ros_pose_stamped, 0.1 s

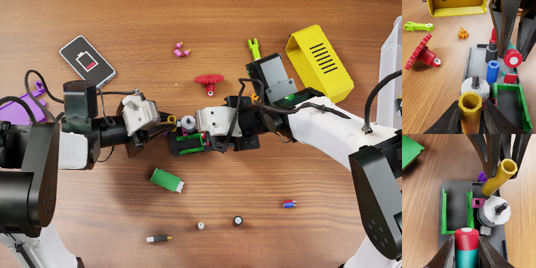R 301 -1 56, 2 70 -71, 97 15 18, 18. L 326 84 51, 28 -90 -35, -96 -29 0, 16. Camera 19 35 906, 31 -2 -95, -1 -100 1
right_pose: {position: {x: 0.3009, y: -0.0008, z: 0.0555}, orientation: {x: -0.578, y: -0.723, z: -0.304, w: 0.225}}
right_gripper: {position: 0.0176}
left_pose: {position: {x: 0.3262, y: 0.0835, z: 0.0505}, orientation: {x: 0.660, y: -0.487, z: 0.460, w: 0.340}}
left_gripper: {position: 0.0164}

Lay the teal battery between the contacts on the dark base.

right_pose: {position: {x: 0.2954, y: -0.0099, z: 0.0676}, orientation: {x: -0.587, y: -0.723, z: -0.307, w: 0.196}}
right_gripper: {position: 0.0000}
left_pose: {position: {x: 0.3193, y: 0.0886, z: 0.0380}, orientation: {x: 0.683, y: -0.473, z: 0.439, w: 0.342}}
left_gripper: {position: 0.0000}
